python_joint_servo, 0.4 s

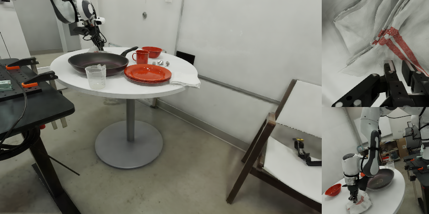R joints 27 51 -5 -99 -23 166 47, 651 282 40, 30 -2 -95, 0 100 -2, 18. Camera 24 -753 328, 68 50 -53, 64 -76 10
arm.servo_j([0.473, 0.896, -0.079, -1.732, -0.400, 2.890, 0.813])
arm.gripper.move(0.018)

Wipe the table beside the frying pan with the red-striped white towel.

arm.servo_j([0.472, 0.957, -0.082, -1.689, -0.398, 2.925, 0.823])
arm.gripper.move(0.017)
